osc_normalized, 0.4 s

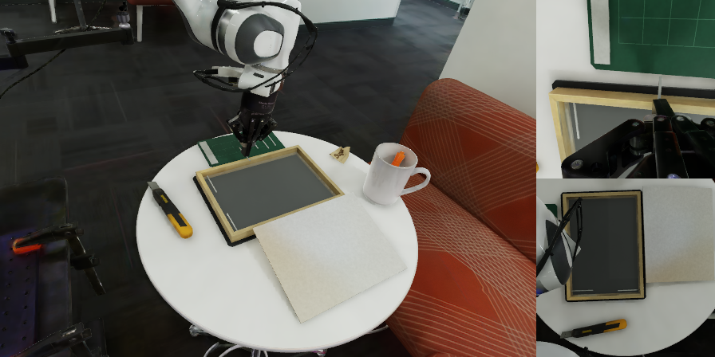R 594 200 49, -21 -6 -98, 98 5 -21, 1. Camera 326 -390 551, 37 64 -67, 90 -43 9

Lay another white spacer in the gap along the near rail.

[-0.141, -0.252, -0.003, -0.011, 0.155, -0.022, 1.00]
